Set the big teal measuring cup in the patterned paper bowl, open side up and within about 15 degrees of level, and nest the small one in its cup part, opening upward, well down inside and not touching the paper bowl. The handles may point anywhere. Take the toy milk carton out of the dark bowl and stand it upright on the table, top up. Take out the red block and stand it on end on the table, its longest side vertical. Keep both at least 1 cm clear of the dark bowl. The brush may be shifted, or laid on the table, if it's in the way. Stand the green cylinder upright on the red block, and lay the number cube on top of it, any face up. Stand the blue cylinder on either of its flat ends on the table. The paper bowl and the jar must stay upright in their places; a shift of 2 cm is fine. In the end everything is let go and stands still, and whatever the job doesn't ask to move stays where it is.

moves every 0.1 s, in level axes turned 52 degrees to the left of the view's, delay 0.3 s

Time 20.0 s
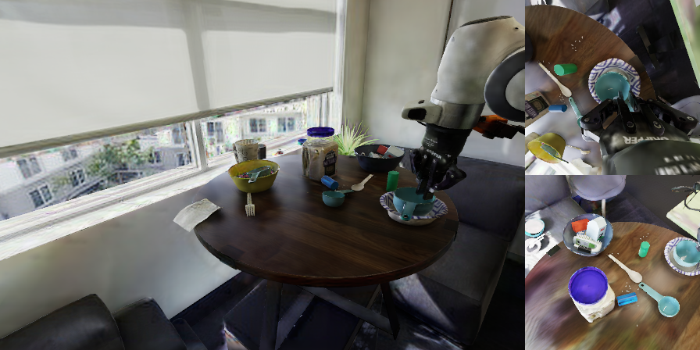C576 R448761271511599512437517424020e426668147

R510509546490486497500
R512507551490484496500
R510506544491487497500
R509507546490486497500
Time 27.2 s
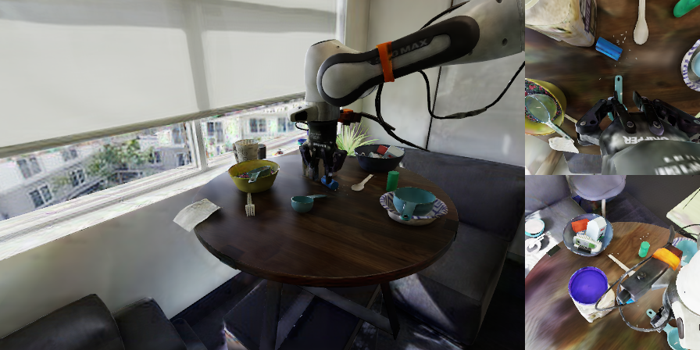C576 R443764332503600500486500401040e437685212

R500500508
R500498506
R499498503
R499497500
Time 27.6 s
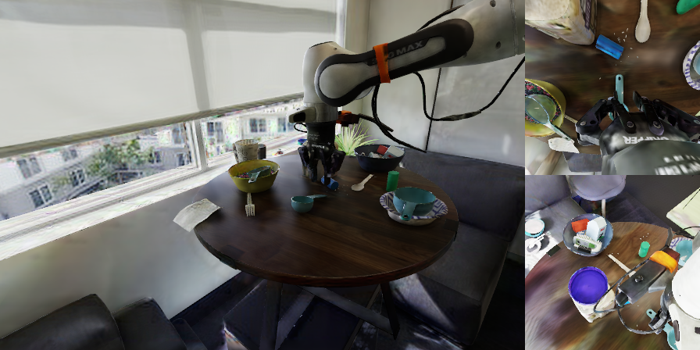C576 R443765333500600499485499401040e437686214

R499498499
R500499498
R500500498
R500500497
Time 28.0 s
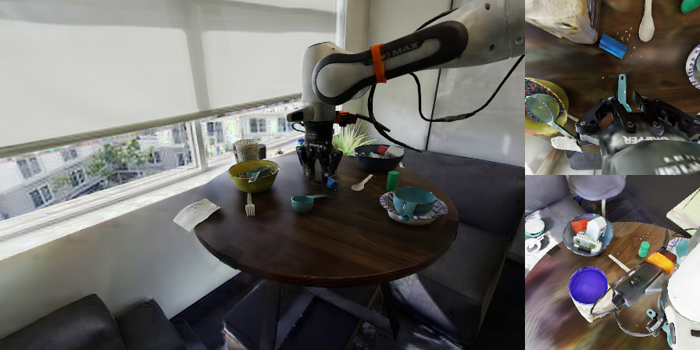C576 R443764335499600499486499401040e438687215

R500500497
R500500497
R500500497
R500500497
R500500497
R500500497
R500500497
R500500498
R501500498
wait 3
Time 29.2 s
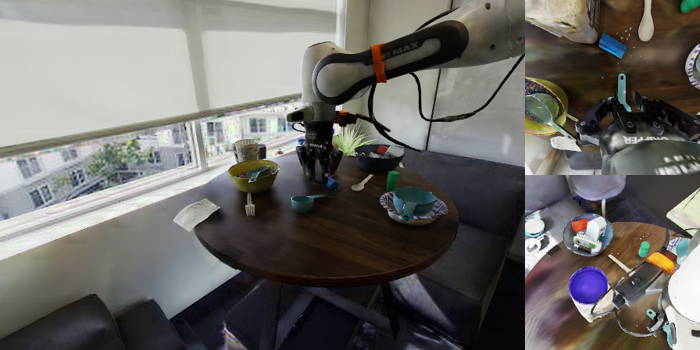C576 R443765334499600499486499401040e438687215

hold
hold
R501500502
hold
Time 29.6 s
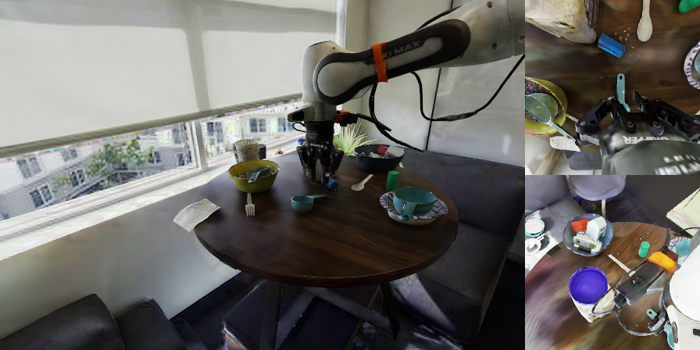C576 R443764334500600499486499401040e438687215

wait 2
R499503502
R498505502
R497513502501501500500
R496521502
R497526502
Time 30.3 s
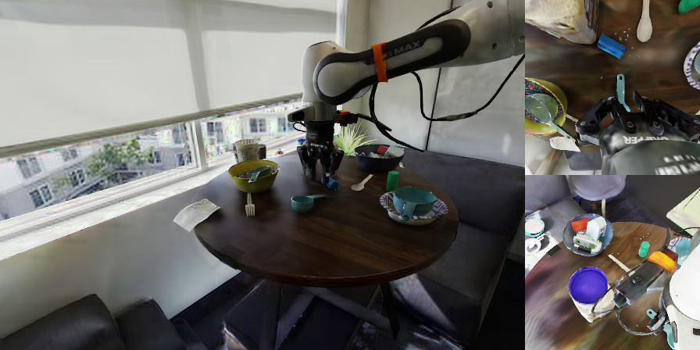C576 R443764334500600499486499401040e438687215

R497527502
R498524502
R498519503
R499516504
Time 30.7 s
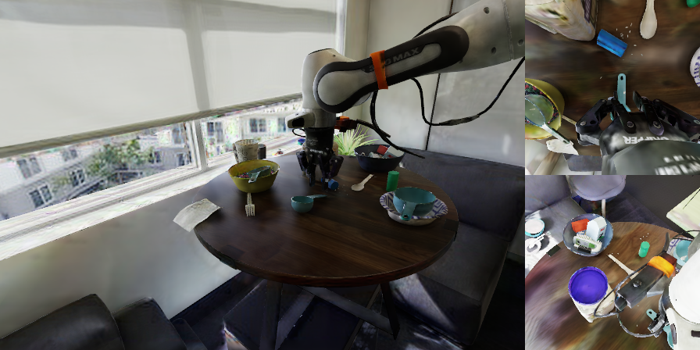C576 R442769334500600499486499401040e438687215

R499515505
R499514505
R500515505
R500513505
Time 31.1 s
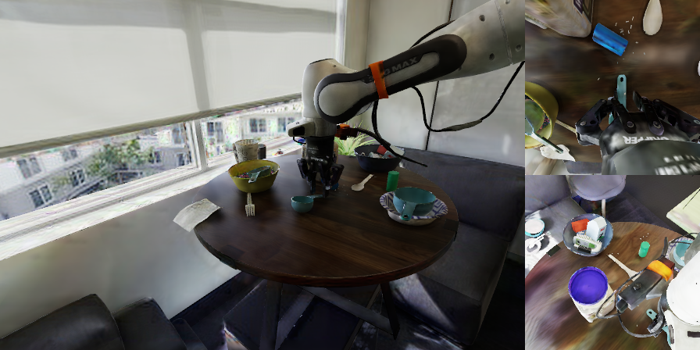C576 R442774333500600499486499401040e438687215

R500512506
R500511506
R500509506
R500507506
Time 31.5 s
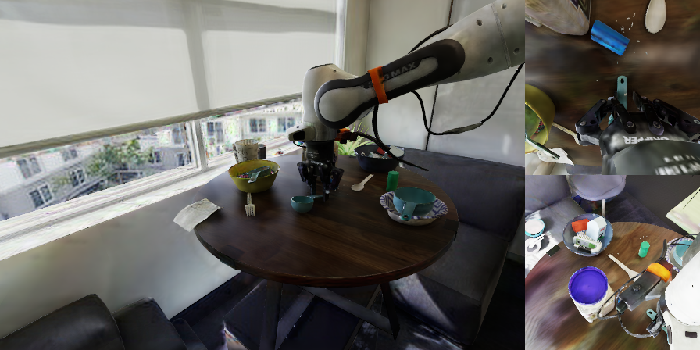C576 R442777333500600499486499401040e438687215

R500506506
R500505506
R500505505
R500505505
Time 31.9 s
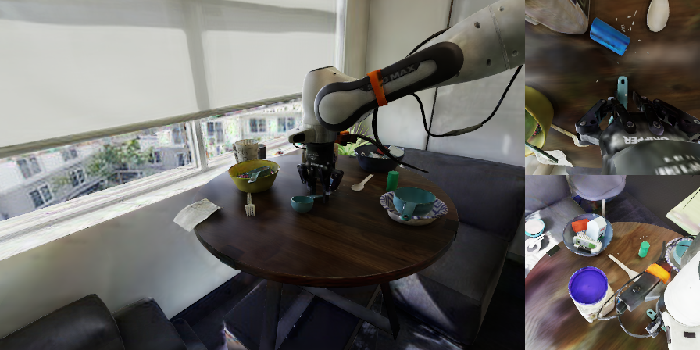C576 R442778333499600499486499401040e438687215

R500504505
R500503504
R500501504
R499499503
R499498503
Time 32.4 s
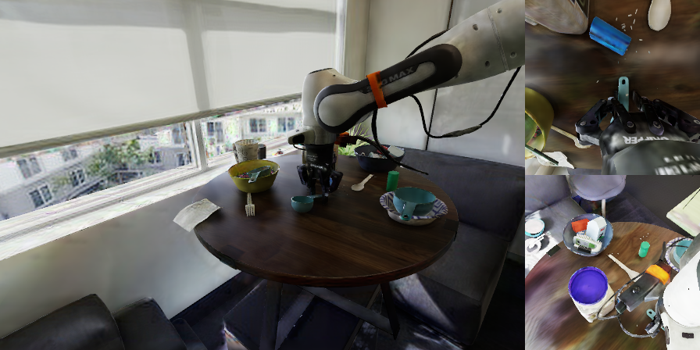C576 R442779334500600500485499401040e438688216

R499498503
R500499502
hold
hold
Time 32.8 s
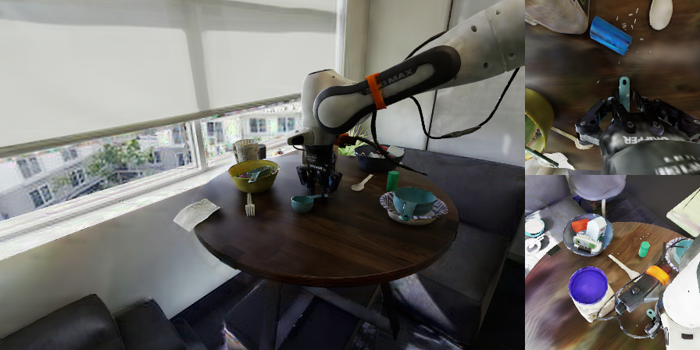C576 R442779334500600500485500401040e438688216

hold
hold
hold
R500499498
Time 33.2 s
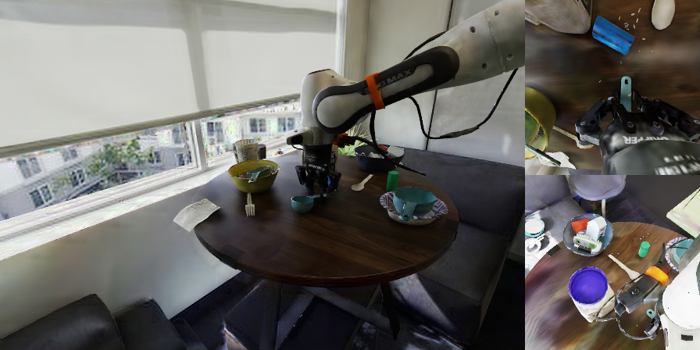C576 R441779335500600500485500401040e438689217

R500499498
R500499498
R500499498
R501499498
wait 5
R499500500500500500460
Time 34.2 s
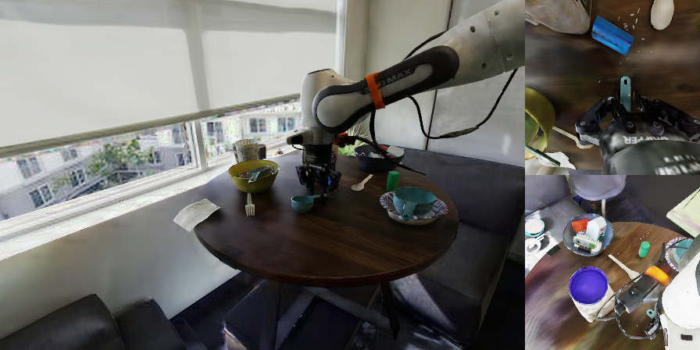C576 R442779335500600500485500401040e438689217

R500500500500500500460
R500500500500501500462
R500500500500501500472
R500500500500501500481
R500500500500500500481
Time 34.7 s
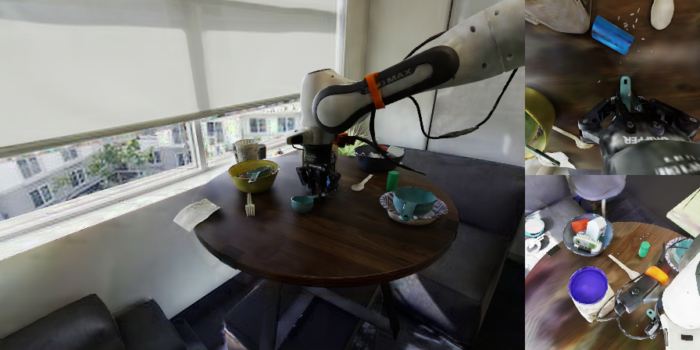C576 R441779335500600500485500401024e438689217

R500500500500500500481
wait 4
R501495497500501499490
R502491494
R506479483498504496490
R510469473497506493490
R515458457496509489490
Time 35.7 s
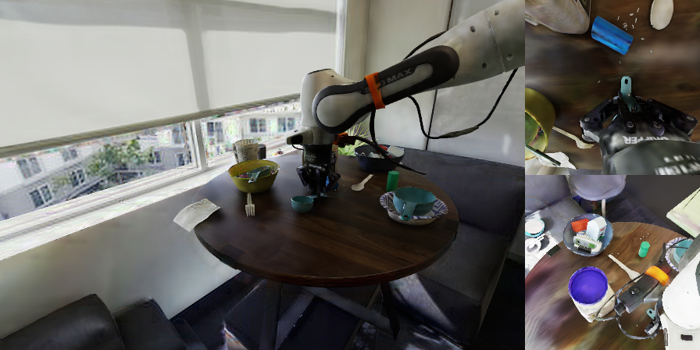C576 R442779334500600500484500401020e438688216

R518452444495512487490
R517458438495512487490
R516466438496511488490
R515475440496509489490
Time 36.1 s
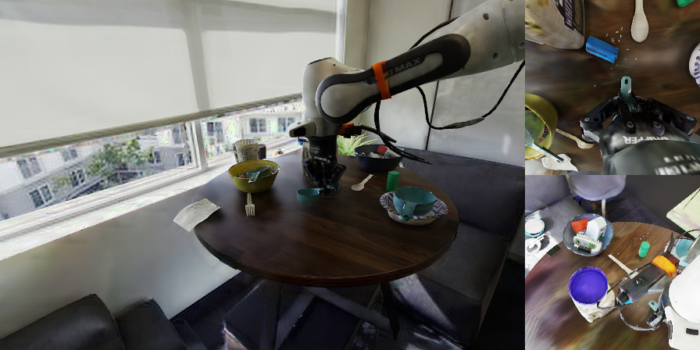C576 R445771329506600496478497403020e437685213

R512485452497507491490
R512489453497507492490
R512489452497507492490
R514488448497508491490
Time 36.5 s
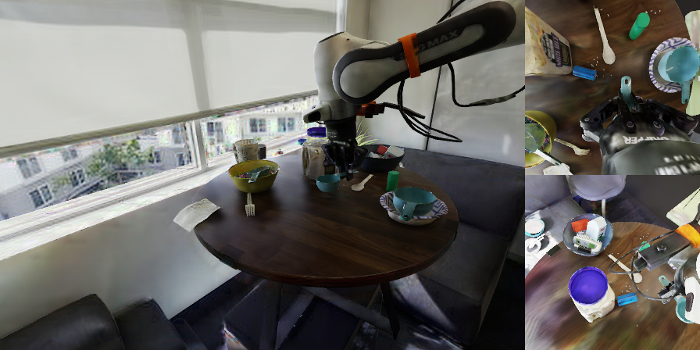C576 R450760315517598490467496406020e435678203

R511489456498506492490
R511489454498506492490
R511489452497507492490
R513489447497508491490
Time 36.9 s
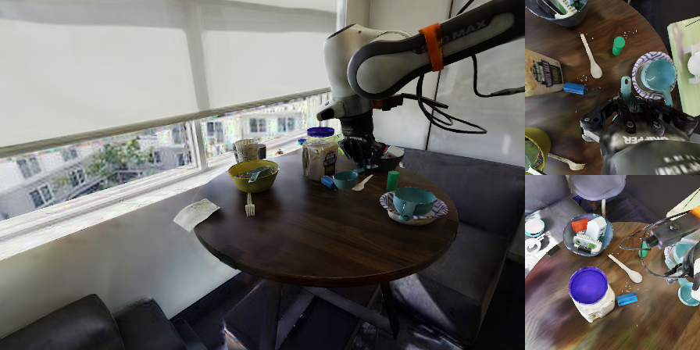C576 R454756304524596484459495409020e434674195

R511492455498506493490
R511493454498506492490
R512493452498507492490
R513494449497507491490
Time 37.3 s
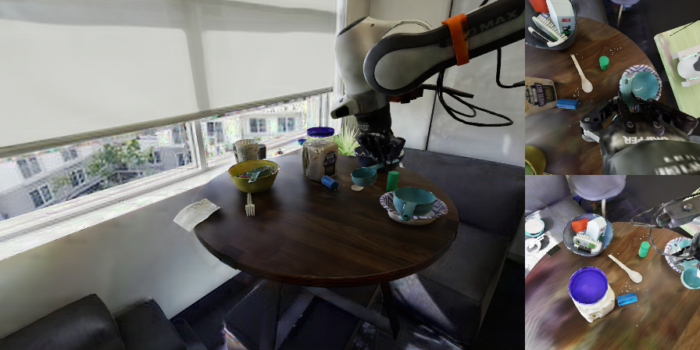C576 R458752292530593478452495412020e433671188

R510496457498505493490
R509499460498505494490
R508502464499505494490
R507504466499505494490
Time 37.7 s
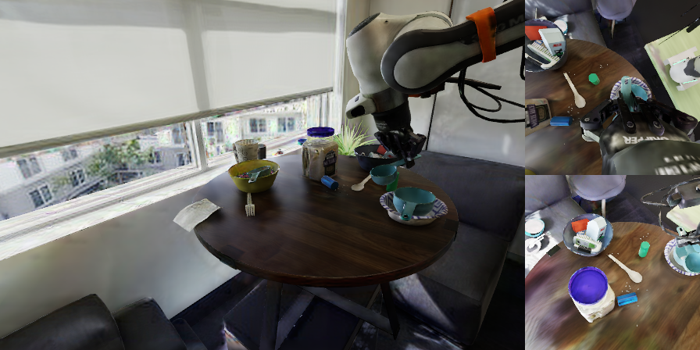C576 R462749281536589472445496416020e432669182

R506505470499504495490
R504504476499502497490
R504505480499502497490
R503507483
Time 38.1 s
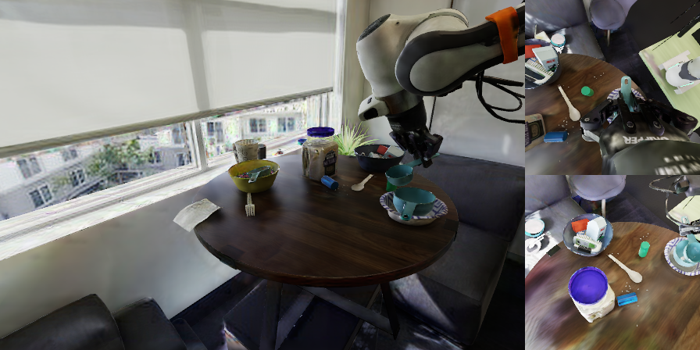C576 R465748272540586468440498420019e431668177

R503508484500501498490
R503509484500501498490
R502507486
R501508489
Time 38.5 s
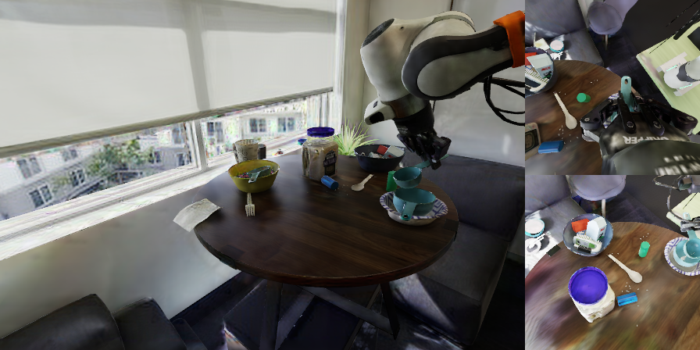C576 R466749268541584466438498422019e431668175

R501509492
R500508493
R500507495
R500505496
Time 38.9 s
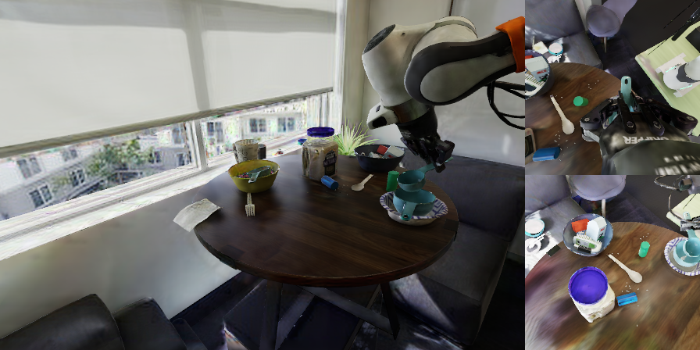C576 R466751266542583464437498422019e431667174

R500504497
R500504497
R500504497
R501504497
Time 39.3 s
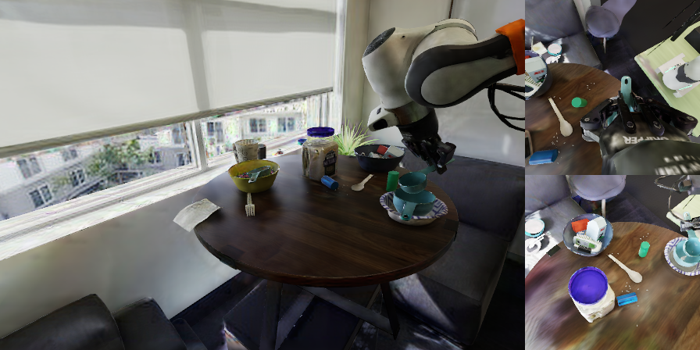C576 R466752265542583463437498423019e431667174

R500503498
hold
hold
hold
hold
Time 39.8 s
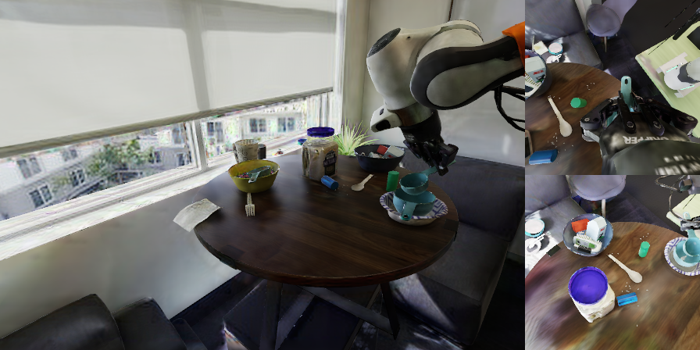C576 R467753264542584465437499422019e430667172

hold
hold
hold
hold
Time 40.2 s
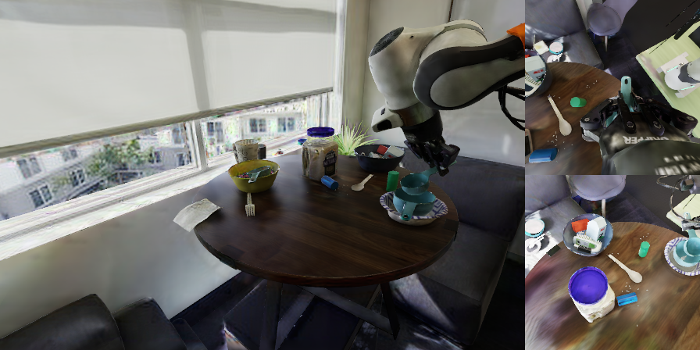C576 R466753264543584466438500422019e430667171

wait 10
R500498501
R500498501
hold
hold
hold
hold
hold
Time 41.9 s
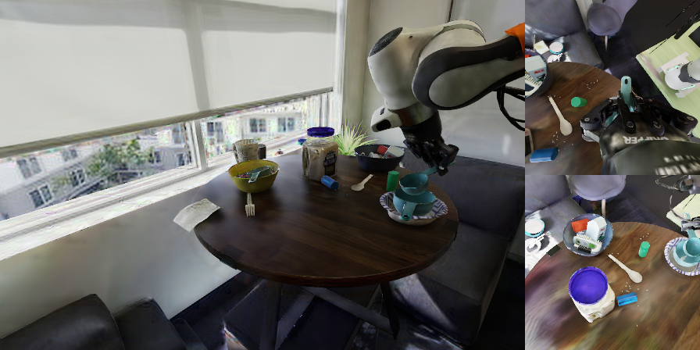C576 R467753265543584466438500422019e430667172

R500502499
R500504499
R500509499
R500513499
R500518499
R500522499
R500524498
R501523497
R501519496
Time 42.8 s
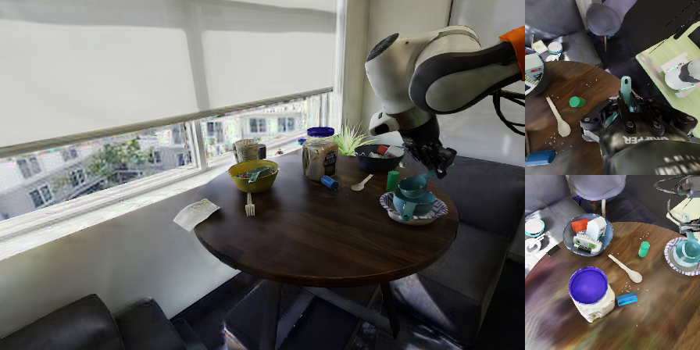C576 R466755265542583465437499422019e431667173

R501516497
R501514497
R501513497
R502513497
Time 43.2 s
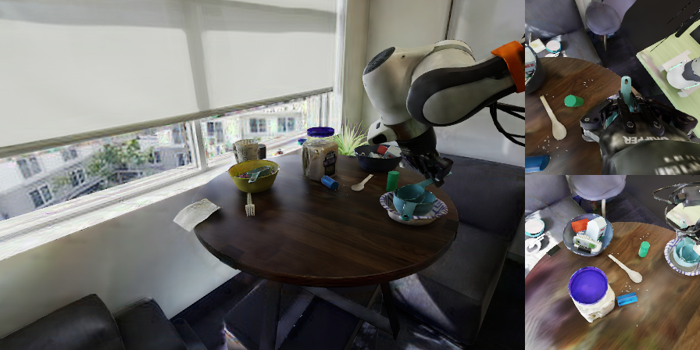C576 R466761265542583464437498422019e431668175

R502513497
R502511497
R502510497
R502507497
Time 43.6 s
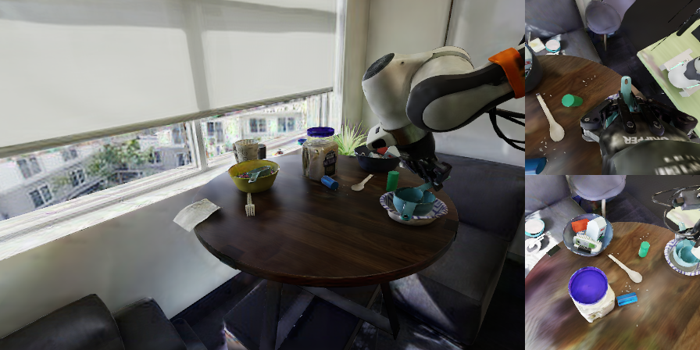C576 R466763265542583464437498422019e431668176

R501506497
R501505496
R501504496
R501504496
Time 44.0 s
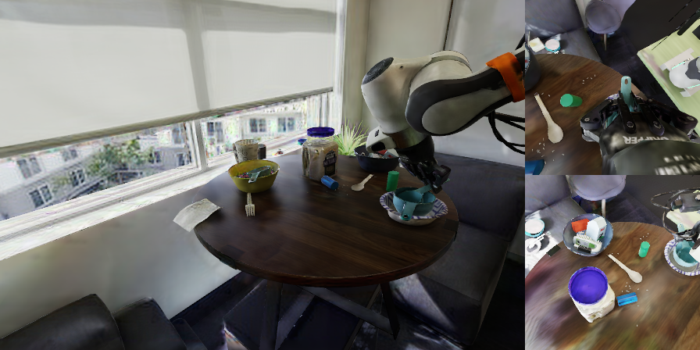C576 R466765266542583464437498422019e431668177

R501502496
R501499497
R500498497
R500498498
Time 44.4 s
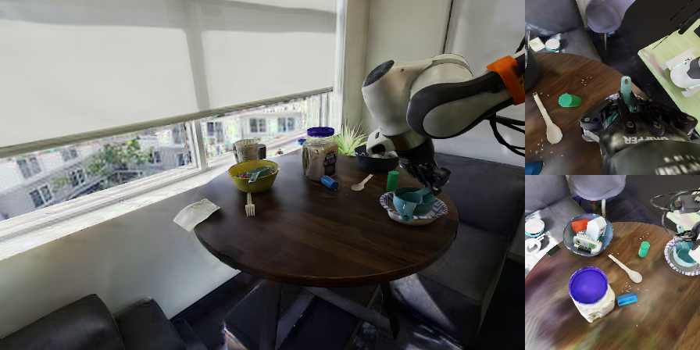C576 R467766266542583465437499422019e431668177

R500498498
hold
hold
hold
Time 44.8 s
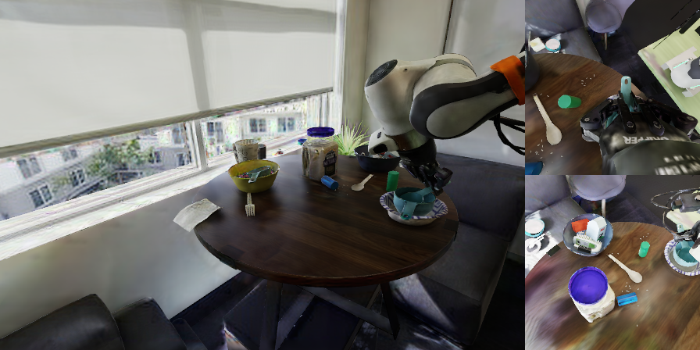C576 R467766265543584465437500422019e431668176

hold
hold
R500500501500500500531
R500500501500500500531
R500500501500500500531
